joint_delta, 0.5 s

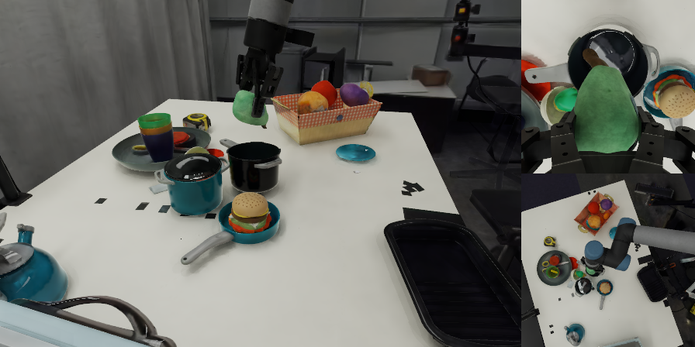R joints -216 -61 84 -117 -75 103, 669 -240 189, 19 17 -97, -67 74 0, 47. Camera 507 404 403, 19 -85 -49, -98 -21 -1

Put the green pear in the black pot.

R500511513476500501460
